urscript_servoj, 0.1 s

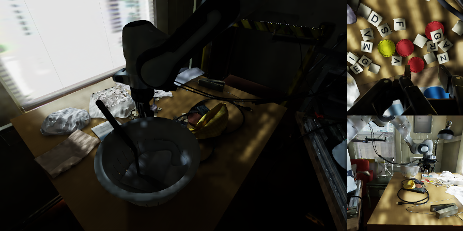R joints 2 46 -1 -89 2 137 -42, 711 21 63, 4 3 -100, -68 73 -1, 44. Camera 474 476 520, 20 -74 -65, -96 -26 0
servoj([0.0337, 0.8004, -0.0165, -1.5494, 0.0288, 2.3938, -0.7366])
rq_move(129)

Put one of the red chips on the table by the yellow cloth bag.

servoj([0.0126, 0.9045, 0.0204, -1.4141, -0.0392, 2.3265, -0.9545])
rq_move(130)
